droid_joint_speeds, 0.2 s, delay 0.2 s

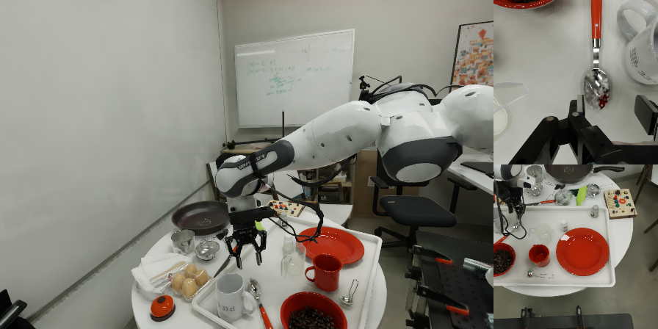R joints 38 69 -46 -71 61 101 28, 655 178 95, -28 26 -93, 70 72 -1, 56. Camera 315 732 595, 50 -83 -26, -86 -51 -5

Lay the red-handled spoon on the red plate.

[-0.03, 0.14, 0.15, 0.02, 0.03, 0.19, -0.01, 0.37]
